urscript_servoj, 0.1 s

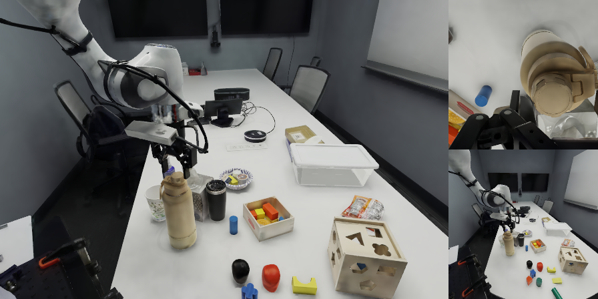R joints 3 8 3 -140 -2 147 -12, 482 53 268, -2 0 -100, -32 95 1, 74. Camera 160 -504 664, 60 65 -46, 72 -69 -3
servoj([0.0531, 0.1475, 0.0522, -2.4359, -0.0285, 2.5702, -0.2170])
rq_move(42)

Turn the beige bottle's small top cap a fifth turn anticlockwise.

servoj([0.0481, 0.1633, 0.0502, -2.4488, -0.0250, 2.6198, -0.2237])
rq_move(41)
